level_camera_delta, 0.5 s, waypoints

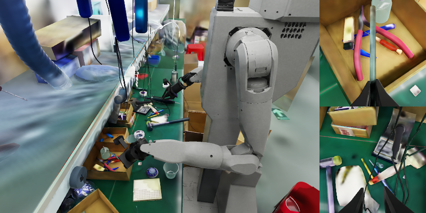R 29 690 1114, -75 66 0, 0 -1 100, 26. L -175 736 612, -52 78 34, 59 3 81, 7. Camera 840, 0 56 83, 100 0 0

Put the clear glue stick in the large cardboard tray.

R500500500501501501501 L446532526503483499493
